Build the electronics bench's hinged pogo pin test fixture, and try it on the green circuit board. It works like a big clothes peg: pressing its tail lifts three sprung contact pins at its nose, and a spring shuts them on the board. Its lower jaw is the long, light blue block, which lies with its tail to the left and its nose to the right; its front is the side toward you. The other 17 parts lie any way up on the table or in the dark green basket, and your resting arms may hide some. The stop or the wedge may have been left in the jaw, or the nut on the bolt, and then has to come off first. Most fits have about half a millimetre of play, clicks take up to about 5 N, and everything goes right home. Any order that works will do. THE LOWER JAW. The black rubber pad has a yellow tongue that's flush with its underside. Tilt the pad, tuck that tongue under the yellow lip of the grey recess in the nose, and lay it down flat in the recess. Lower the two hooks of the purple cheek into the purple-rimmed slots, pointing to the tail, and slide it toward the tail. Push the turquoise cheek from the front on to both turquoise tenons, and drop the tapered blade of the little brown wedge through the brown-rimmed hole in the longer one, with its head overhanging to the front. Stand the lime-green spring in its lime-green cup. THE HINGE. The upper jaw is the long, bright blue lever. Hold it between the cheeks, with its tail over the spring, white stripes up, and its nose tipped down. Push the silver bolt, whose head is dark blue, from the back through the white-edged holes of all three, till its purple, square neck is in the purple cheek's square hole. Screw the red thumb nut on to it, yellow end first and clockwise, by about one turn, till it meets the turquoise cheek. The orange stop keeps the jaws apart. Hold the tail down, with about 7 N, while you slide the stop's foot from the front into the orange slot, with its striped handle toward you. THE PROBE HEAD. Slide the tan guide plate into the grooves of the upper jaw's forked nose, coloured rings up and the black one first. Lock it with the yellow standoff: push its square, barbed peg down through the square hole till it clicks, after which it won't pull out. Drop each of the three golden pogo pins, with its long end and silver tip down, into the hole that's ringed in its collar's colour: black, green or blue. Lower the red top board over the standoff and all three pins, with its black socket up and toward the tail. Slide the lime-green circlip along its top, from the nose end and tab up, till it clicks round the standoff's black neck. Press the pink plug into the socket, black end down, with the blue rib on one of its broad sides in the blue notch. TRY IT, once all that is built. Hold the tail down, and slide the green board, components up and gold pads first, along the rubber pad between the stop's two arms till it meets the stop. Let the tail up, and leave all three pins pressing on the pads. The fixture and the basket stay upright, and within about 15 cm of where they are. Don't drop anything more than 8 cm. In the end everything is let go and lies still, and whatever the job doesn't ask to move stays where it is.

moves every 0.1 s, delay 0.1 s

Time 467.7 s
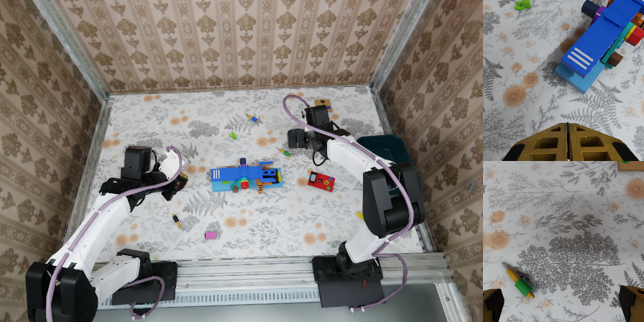C561 R547712391497579561600500506083 L445702345553571546569496428000

R515497544510497503500 L500493505508500498500
R515496547511496502500 L501493506507501498500
R522499553512497502500 L502494505507501499500
R517499543510497502500 L502494505507501499500
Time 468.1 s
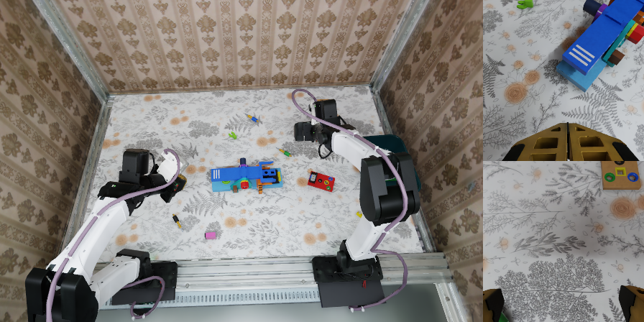C561 R554713400497576565600500505083 L445702345553570547570496428000

R516500543511497502500 L502494505507501499500
R516500546512496502500 L502494505506501499500
R523503553513497502500 L502495504505501499500
R528509552511498501500 L501497503503501500500
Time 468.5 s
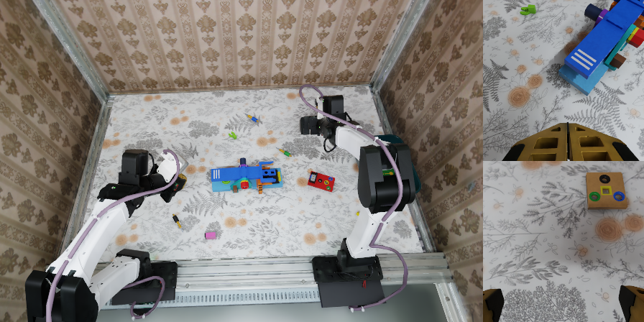C561 R560716409497573568600500505083 L445701346554568551570499428000

R528513549510499501500
R524514546509498501500
R520513542510498501500
R517511538510498501500
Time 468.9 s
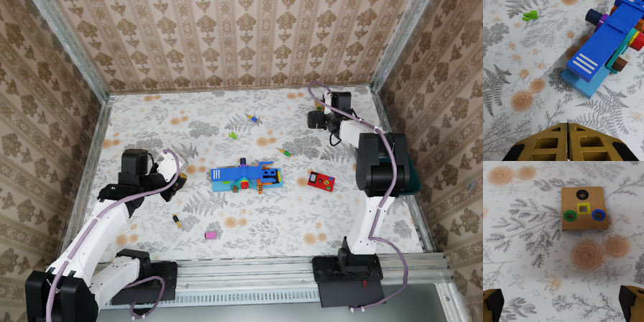C561 R568722418499571570600499502083 L445701347554567551569500428000

R513509535510497501500
R511506532509497501500
R509505529509497501500
R508505526508497501500
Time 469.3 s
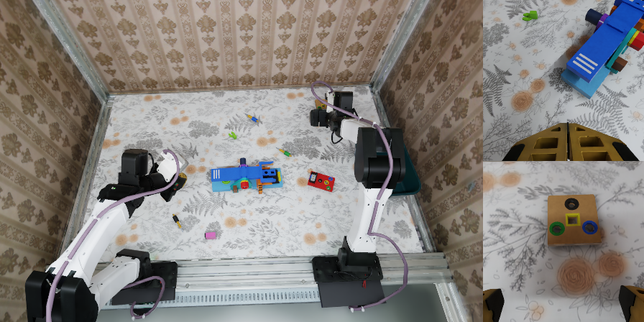C561 R571725424499569572600499502083 L445701347554567551569500428000

R507506524507497501500
R507507523506498501500
R507507522506498501500
R507507521506498501500
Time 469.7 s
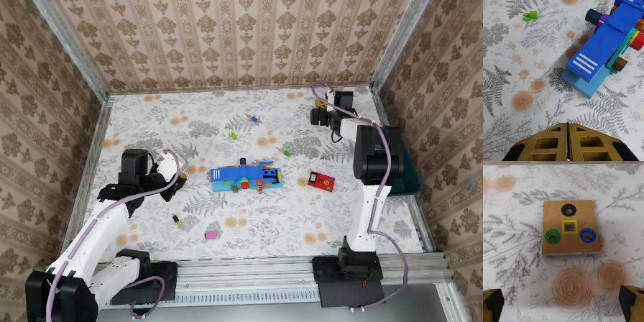C561 R571727426499568573600499502083 L445701347554567551569500428000

R507506519506498501500
R507505518506498501500
R506503517506498501500
R505501516506498501500
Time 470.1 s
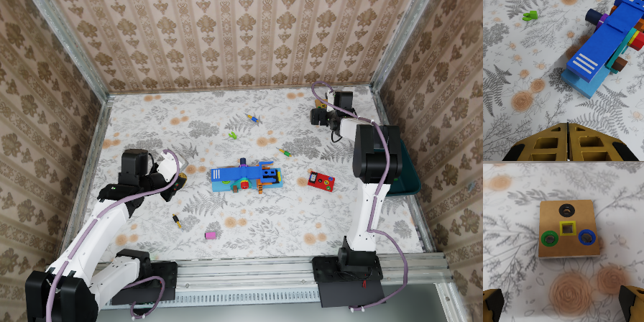C561 R572728427499568573600499502083 L445701347554567551569500428000

R505501516506498501500
R505502516506498501500
R505502516506498501500
R504501512505498501500
R502499508503498501500
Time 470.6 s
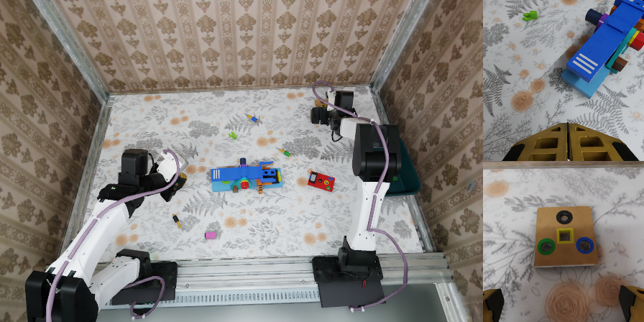C561 R573729430499566575600499502083 L445701347554567551569500428000

R499497505503498501500
R498497504
hold
R500502499
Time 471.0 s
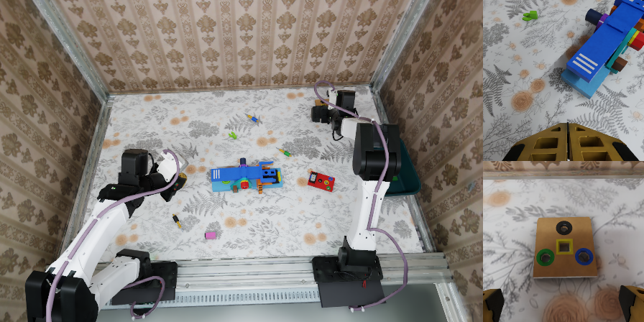C561 R573728431497564577600500504083 L445701347554567551569500428000

R501503498
R501503498
R500503498
R501503498
R501502498
R501502498
R500502498
R500502498
R500502498
R500502498
R500502498
R500502499
R500502499
R501507505
R502511510
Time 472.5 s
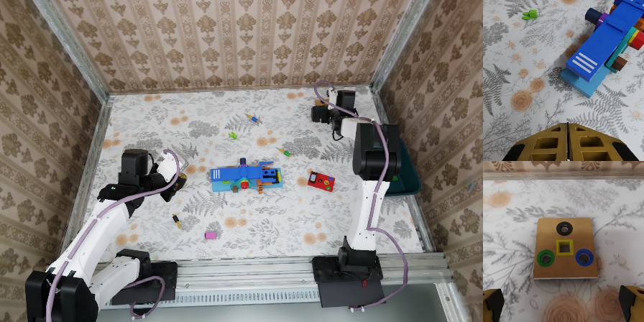C561 R573728431496564577600500504083 L445701347554567551569500428000

R502512513
R502508514
R502502513
R501499513
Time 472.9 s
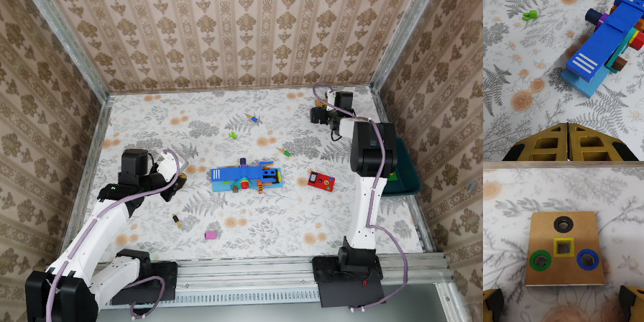C561 R573734435496565576600501504083 L445701347554567551569500428000

R501498509
R501500508
R500502508
R500503510
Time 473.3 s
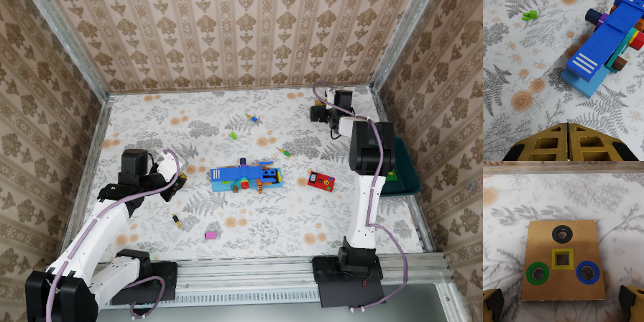C561 R573734437496564576600500504083 L445701347554567551569500428000

R500502507
R499501506
R499500505
R499500505
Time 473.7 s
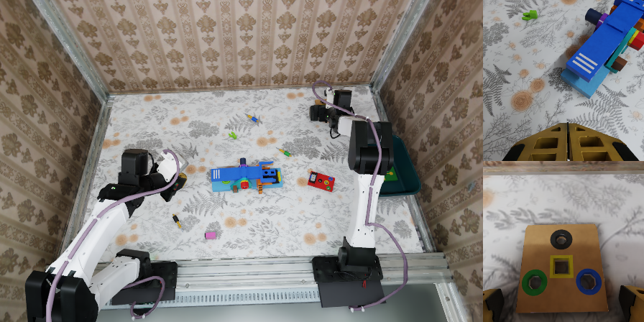C561 R574735438496564577600500504083 L445701347554567551569500428000

R499500504
R499500502
R499500502
R499500502
R499500502
R499500502
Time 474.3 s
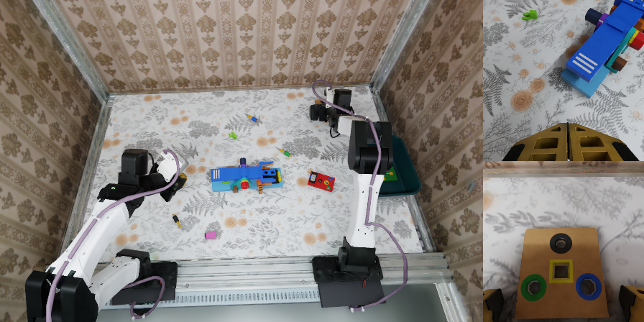C561 R574735439496564577600500504083 L445701347554567551569500428000

hold
hold
R499500500500500499463
R499500500500500499463
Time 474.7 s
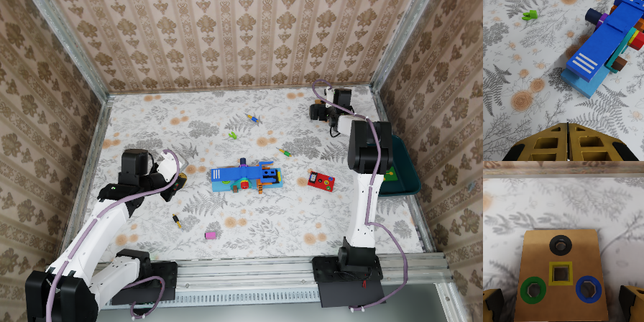C561 R574735439496564576600500504066 L445701347554567551569500428000

R499500500500500499480
R499500500500500500488
R500500500500500500487
R500500500500500500487
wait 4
R493492497500494501490
R486485494499488503490
R482480486499482503490
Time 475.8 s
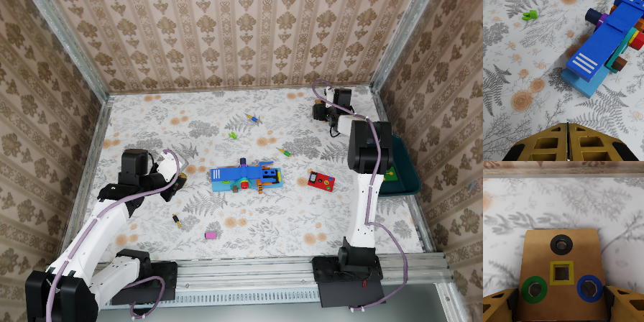C561 R573735439495564576600500506060 L445701347554567551569500428000

R478475479499477503490
R479470469499474503490
R480465462500473502490
R481462458502472502490
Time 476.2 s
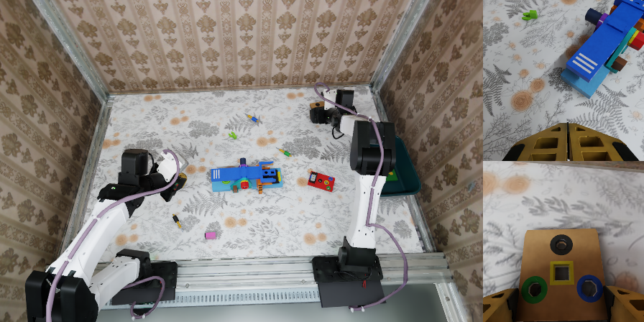C561 R568734432479568570596503526060 L445701347554567551569500428000

R481459457504472502490
R480458456505472503490
R479460454505472503490
R483465464505478503490
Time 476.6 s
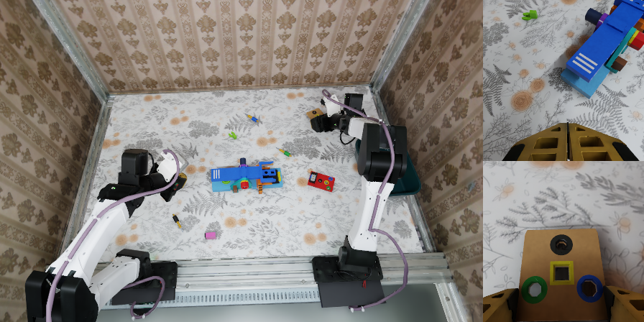C561 R564729420462568563588505548060 L445701347554567551569500428000

R482468462504479503490
R482470458504479503490
R484473461503482503490
R484471459503481503490
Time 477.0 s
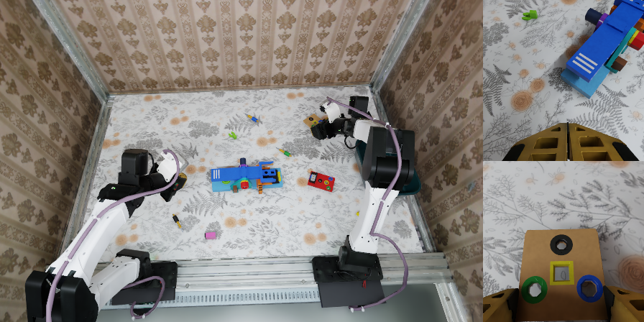C561 R560726410451568555578506563060 L445701347554567551569500428000

R482471457504479503490
R484474459503482504490
R482474455503481504490
R481475452502480504490
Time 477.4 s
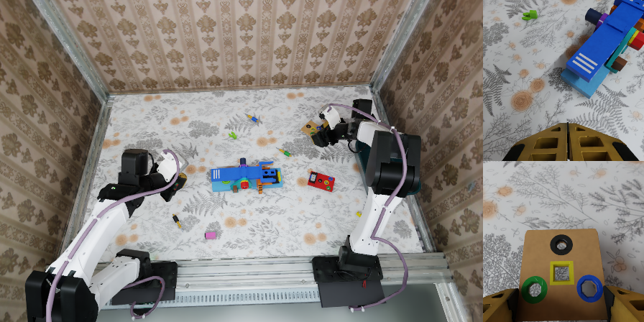C561 R557723401443568547567505574060 L445701347554567551569500428000

R482476456502482504490
R481476454503480505490
R480476451503479505490
R477477448503478505490
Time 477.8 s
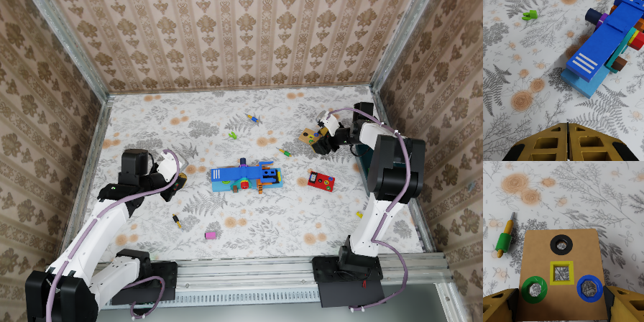C561 R554720390436568536553505585060 L445701347554567551569500428000

R475477448503477505490
R476478453503478505490
R476480456503479505490
R477482460502482506490
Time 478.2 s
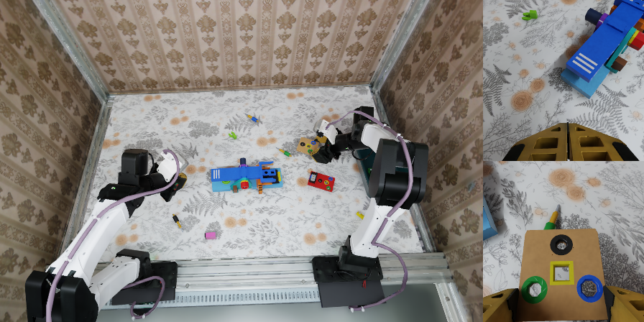C561 R550718381431568525536502593060 L445701347554567551569500428000

R477482462501483506490
R476482465501485506490
R477482466501486506490
R479481469501487506490
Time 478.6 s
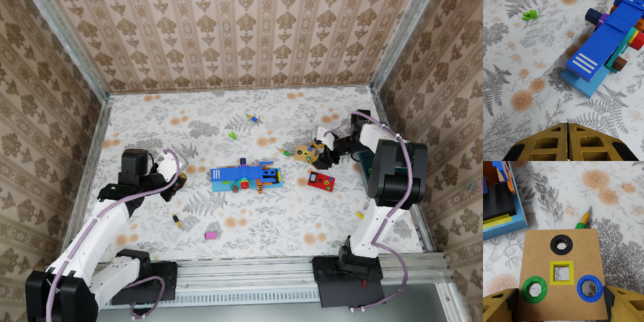C561 R547718375428568516523501597060 L445701347554567551569500428000

R480482471500488507490
R480482471499489507490
R480482471499489507490
R480483472499488507490
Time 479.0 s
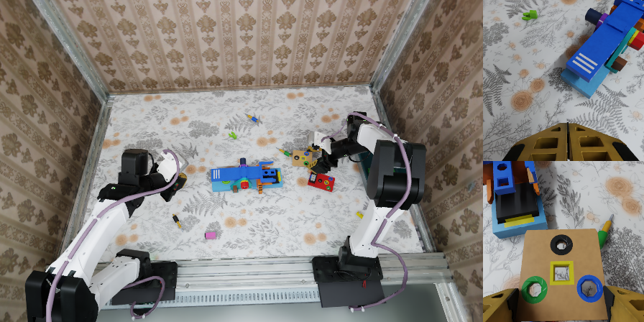C561 R544718370427568510513500599060 L445701347554567551569500428000

R480483472499488507490
R479484476499488507490
R479485479500489507490
R479486485501491507490
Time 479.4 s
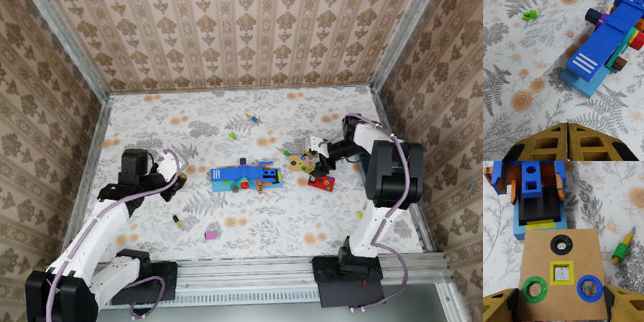C561 R541718366426568502501498600060 L445701347554567551569500428000

R481488490501493506490
R481490490499496507490
R481492489497498507490
R484493490497499507490
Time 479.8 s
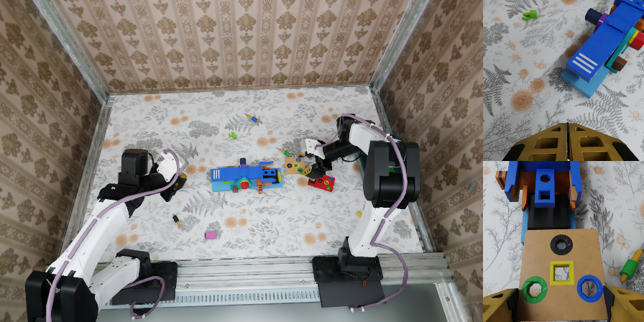C561 R537718365426568500495496600060 L445701347554567551569500428000

R485494490497500506490
R485496489496501506490
R485497488495501506490
R484497486494501507490
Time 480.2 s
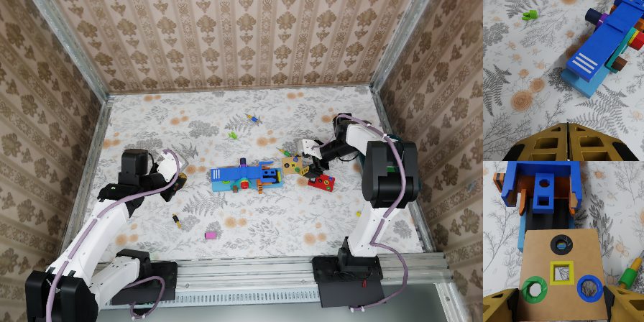C561 R535719365426568500494494600060 L445701347554567551569500428000

R485497486493501507490
R485497485493501507490
R487496485493501506490
R489496486493501506490
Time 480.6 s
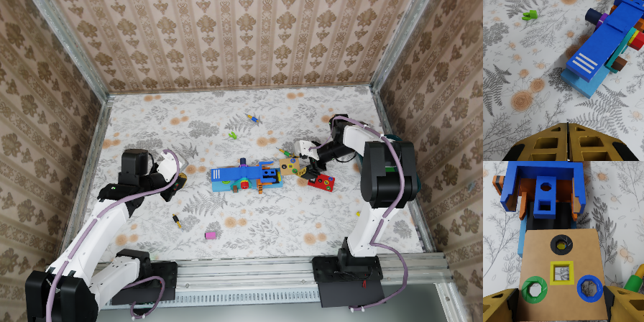C561 R533720365426567499494495600060 L445701347554567551569500428000

R491495487493501506490
R492494487494501506490
R492494487494501506490
R492494487494501506490
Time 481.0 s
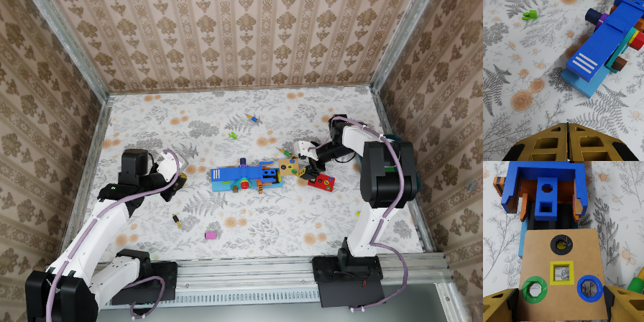C561 R533720365426567498494495600060 L445701347554567551569500428000

R493495488494501506490
R494494491496501504490
R496495493497501503490
R498496495
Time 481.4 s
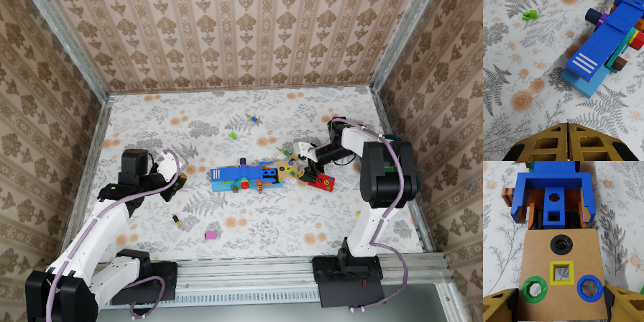C561 R531719362423563496495500600060 L445701347554567551569500428000

R500495497
R501495499
R501496500
R501497501
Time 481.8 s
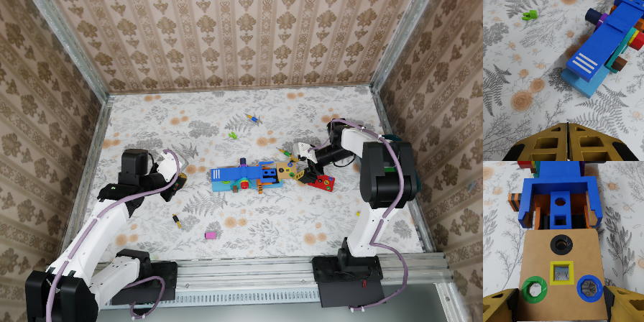C561 R531719361422563495495501600060 L445701347554567551569500428000

R501498501
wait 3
R499501501
R498501501
R497501500
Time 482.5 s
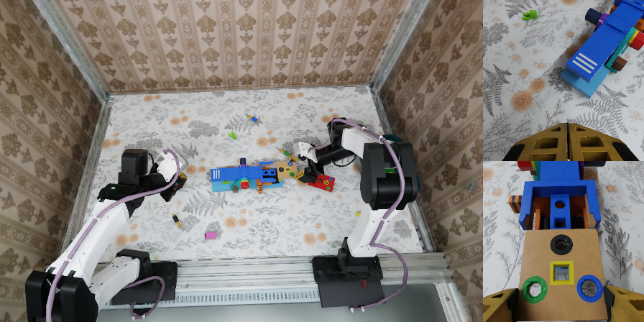C561 R531718361422563496495501600060 L445701347554567551569500428000

R496501500
R495500501
R495500502
R495501504
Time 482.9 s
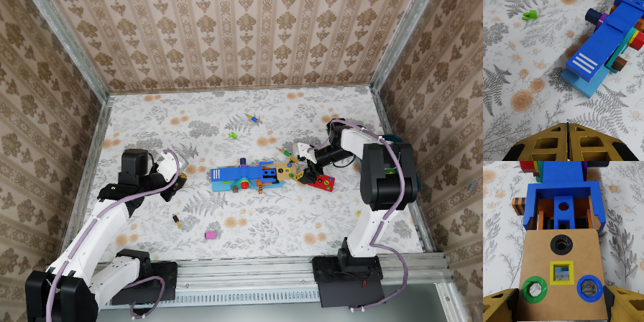C561 R530718360422563495495502600060 L445701347554567551569500428000

R496501504
R496502506503500499490
R496502506504500499490
R496503507504500499490
